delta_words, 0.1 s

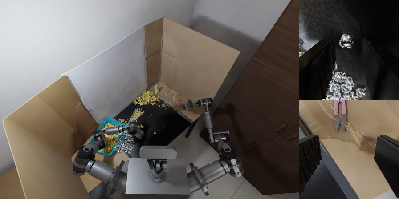R 332 1249 739, -9 90 42, 98 0 21, 60. L -133 1328 488, 1 100 0, 86 0 -50, 28. Camera 1342, -1 83 55, 100 1 0

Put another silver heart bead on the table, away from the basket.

R right 0 open 1 L down 7 near 1 tipaway 0 close 1
